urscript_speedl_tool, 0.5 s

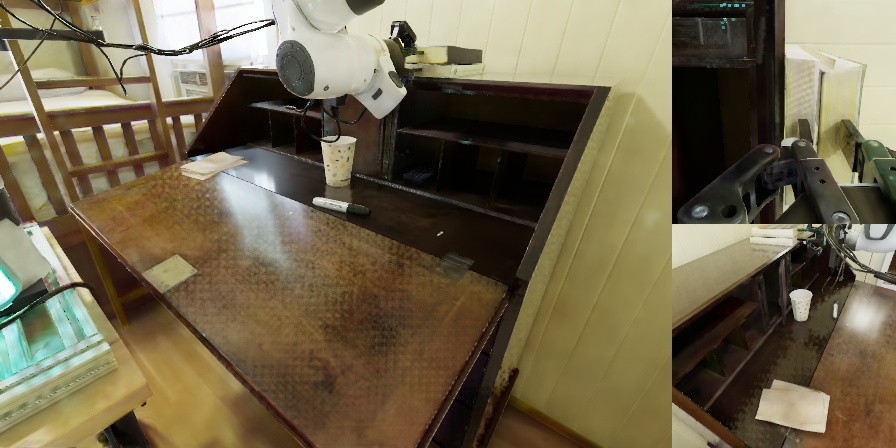R 164 21 750, 64 0 77, 0 -100 0, 23. Camera 299, 0 47 88, 100 0 0

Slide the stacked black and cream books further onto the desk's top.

speedl(in_tool([-0.001, 0.000, 0.000, 0.00, 0.00, 0.00]), a=5)
rq_move(186)
